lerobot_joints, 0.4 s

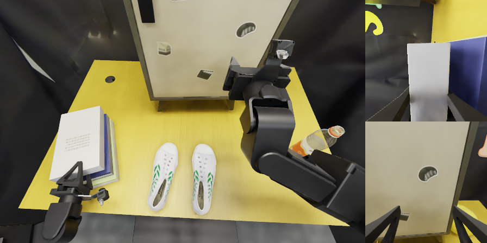R joints -21 25 58 -124 13 -63 54, 524 -134 392, 100 -5 -7, -5 -100 -1, 76. L joints 11 -56 -98 81 -63 66 -72, 350 344 123, 99 3 -11, -11 -4 -99, 36. Torso joints 12. Base. Camera 217 25 651, 50 -1 -87, 0 -100 1
{"right_j1.pos": -21.3, "right_j2.pos": 24.7, "right_j3.pos": 58.4, "right_j4.pos": -123.6, "right_j5.pos": 13.4, "right_j6.pos": -63.4, "right_j7.pos": 54.0, "right_grip.pos": 76, "left_j1.pos": 11.0, "left_j2.pos": -56.2, "left_j3.pos": -97.8, "left_j4.pos": 81.3, "left_j5.pos": -63.4, "left_j6.pos": 66.0, "left_j7.pos": -72.1, "left_grip.pos": 36, "t1.pos": 12.3, "forward.pos": 0.0, "left.pos": 0.0, "turn_left.pos": 0.0}

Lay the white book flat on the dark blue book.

{"right_j1.pos": -21.3, "right_j2.pos": 24.7, "right_j3.pos": 58.4, "right_j4.pos": -123.6, "right_j5.pos": 13.4, "right_j6.pos": -63.4, "right_j7.pos": 54.0, "right_grip.pos": 76, "left_j1.pos": 10.8, "left_j2.pos": -56.2, "left_j3.pos": -97.7, "left_j4.pos": 80.9, "left_j5.pos": -63.2, "left_j6.pos": 66.0, "left_j7.pos": -72.1, "left_grip.pos": 0, "t1.pos": 12.3, "forward.pos": 0.0, "left.pos": 0.0, "turn_left.pos": 0.0}
